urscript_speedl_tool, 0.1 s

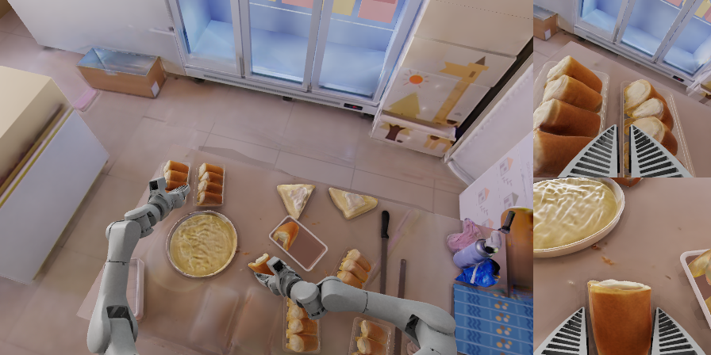R -3 1269 322, -40 79 48, 77 1 63, 78. L -331 1193 628, 21 67 71, 95 -32 2, 12. Camera 1294, 0 87 49, 100 0 0

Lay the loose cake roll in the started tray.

speedl(in_tool([-0.008, 0.000, 0.000, 0.00, 0.00, 0.00]), a=5) # right
rq_move(100) # right
speedl(in_tool([0.000, 0.000, 0.000, 0.00, 0.00, 0.00]), a=5) # left
rq_move(225) # left
